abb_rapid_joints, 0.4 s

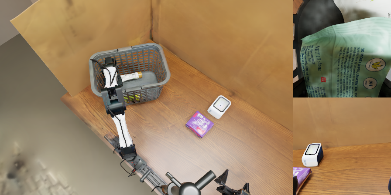R joints 5 1 0 -3 -4 11, 243 -219 200, 99 15 -2, 15 -98 -16, 101. L joints 55 127 104 -61 -6 -2, 248 634 72, -1 15 -99, 83 -54 -9, 71. Camera -59 40 1150, 32 31 -89, 66 -75 -2
T_ROB_R: MoveAbsJ [4.9,0.7,0.5,-2.9,-3.9,10.7], vmax, fine, tool0;
T_ROB_R: g_MoveTo 100.9;
T_ROB_L: MoveAbsJ [55.1,126.9,104.2,-60.5,-5.7,-1.7], vmax, fine, tool0;
T_ROB_L: g_MoveTo 70.6;

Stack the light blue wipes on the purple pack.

T_ROB_L: MoveAbsJ [55.2,125.7,104.6,-60.8,-4.8,-1.8], vmax, fine, tool0;
T_ROB_L: g_MoveTo 67.7;
